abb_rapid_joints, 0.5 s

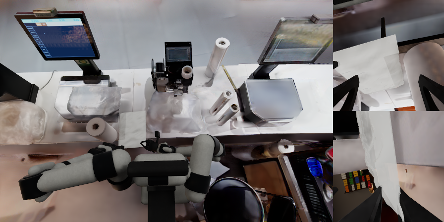R joints -11 32 -89 -93 101 -14 -10, 191 144 18, 31 87 -38, -12 -36 -93, 18. L joints -69 97 -121 -125 -112 -11 -19, 148 295 127, 31 -1 -95, 19 98 5, 81. Camera -15 -30 1208, 35 0 -94, -2 -100 -1
T_ROB_R: MoveAbsJ [-11.3,31.8,-88.7,-92.7,101.4,-14.2,-9.6], vmax, fine, tool0;
T_ROB_R: g_MoveTo 18.4;
T_ROB_L: MoveAbsJ [-68.6,97.3,-121.4,-125.1,-112.1,-10.9,-19.2], vmax, fine, tool0;
T_ROB_L: g_MoveTo 81.1;

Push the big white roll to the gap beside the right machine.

T_ROB_R: MoveAbsJ [-11.2,39.2,-88.4,-97.3,100.3,-13.3,-26.0], vmax, fine, tool0;
T_ROB_R: g_MoveTo 0.0;
T_ROB_L: MoveAbsJ [-62.9,94.7,-124.6,-101.4,-132.8,17.4,-5.6], vmax, fine, tool0;
T_ROB_L: g_MoveTo 81.6;
